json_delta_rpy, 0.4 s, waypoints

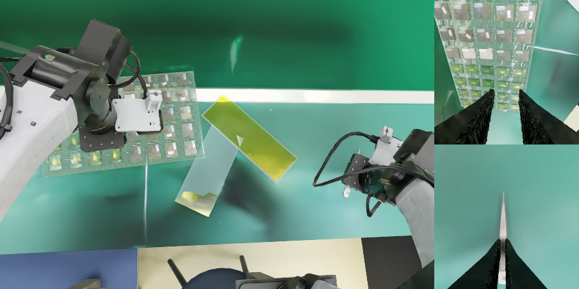R 250 -403 8, 28 -12 -95, -43 -90 -1, 9. L 322 109 104, 7 -4 -100, -99 -12 -7, 35. Camera 131 -2 712, 26 -13 -96, -4 -99 12

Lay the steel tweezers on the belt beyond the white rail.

{"right": {"position": {"x": 16.4, "y": -1.7, "z": 47.4}, "rotation": {"roll": -3.6, "pitch": -4.3, "yaw": 1.9}, "grip": 0.00}, "left": {"position": {"x": -0.1, "y": -0.3, "z": 0.0}, "rotation": {"roll": -0.1, "pitch": 0.0, "yaw": 0.0}}}
